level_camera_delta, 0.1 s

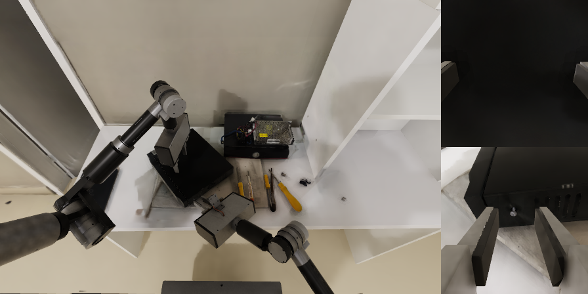R -67 629 288, -66 46 60, 73 18 66, 22. L -144 606 432, 1 100 -1, 24 0 97, 71. Base. Camera 684, 0 78 63, 100 0 0

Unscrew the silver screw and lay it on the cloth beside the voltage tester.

R498502499500501502499 L502500499500500500501 B500500500
